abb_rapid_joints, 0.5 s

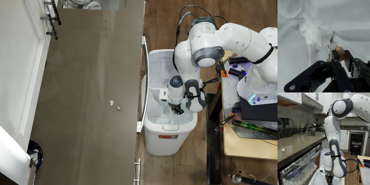R joints 4 58 1 -136 -1 191 -34, 365 40 -388, -7 0 -100, -65 76 5, 18. Camera 525 849 1403, 3 -45 -89, -100 -8 1
MoveAbsJ [4.4,58.4,1.0,-135.6,-1.2,190.6,-33.7], vmax, fine, tool0;
g_MoveTo 17.9;

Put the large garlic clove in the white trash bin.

MoveAbsJ [4.3,58.2,1.0,-135.8,-1.2,190.7,-33.7], vmax, fine, tool0;
g_MoveTo 56.7;
